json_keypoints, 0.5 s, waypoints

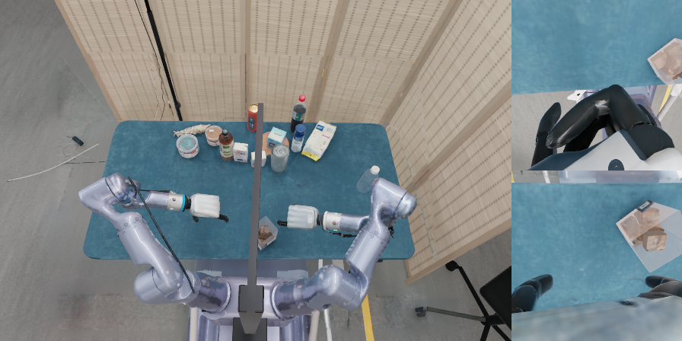R 282 -147 195, 16 6 -98, -5 100 5, 95, tips -15 75 134, -22 157 138, -27 79 86, -39 82 70, -56 79 65. L 272 163 187, -24 -4 -97, -1 -100 5, 97, tips 14 75 134, 26 160 137, 30 80 88, 41 82 68, 57 79 64. Camera -136 0 1289, 50 0 -87, 4 -100 2
{"right": {"points": [262.2, -154.3, 313.1, 285.0, -204.6, 191.9, 279.1, -89.7, 197.9], "thumb": [-15.3, 75.3, 133.9], "index": [-21.6, 157.2, 137.8], "middle": [-26.9, 78.9, 86.5], "ring": [-39.3, 82.3, 70.4], "little": [-55.9, 78.6, 64.6]}, "left": {"points": [301.1, 168.5, 303.4, 271.5, 104.5, 189.9, 272.1, 221.8, 184.4], "thumb": [13.7, 74.5, 133.6], "index": [26.0, 159.8, 137.4], "middle": [30.3, 79.8, 87.8], "ring": [40.7, 82.4, 68.2], "little": [57.5, 78.8, 64.2]}}

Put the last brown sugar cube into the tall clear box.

{"right": {"points": [261.9, -164.3, 311.5, 285.6, -216.5, 190.1, 278.6, -96.4, 196.9], "thumb": [-15.2, 76.1, 133.4], "index": [-21.8, 156.3, 138.0]}, "left": {"points": [302.0, 167.7, 303.8, 273.2, 102.0, 190.2, 272.6, 222.8, 184.8], "thumb": [13.5, 76.3, 132.7], "index": [26.0, 159.7, 137.4], "ring": [40.7, 82.4, 68.1]}}
